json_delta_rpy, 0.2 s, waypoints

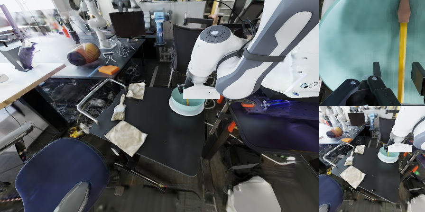R 347 -26 54, 3 -41 -91, 99 11 -2, 40. Camera 430 471 437, 11 -71 -70, -99 -14 -2

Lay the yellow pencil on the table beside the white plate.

{"arm": {"position": {"x": 5.3, "y": -4.8, "z": 0.0}, "rotation": {"roll": 0.0, "pitch": -0.7, "yaw": 1.5}}}
